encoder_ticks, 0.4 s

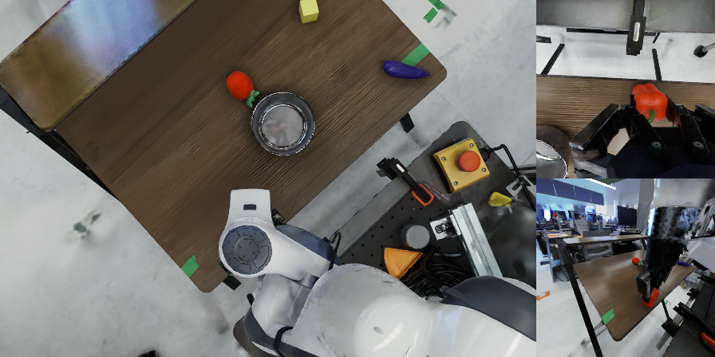R joints 20 23 1 -143 -5 165 20, 428 171 40, 0 0 -100, -9 100 0, 43. Camera 457 107 1414, 3 -2 -100, -65 -76 0
2270,2307,2062,424,1995,3927,2281,43

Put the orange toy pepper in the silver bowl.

2240,2197,2077,407,2010,3833,2251,3
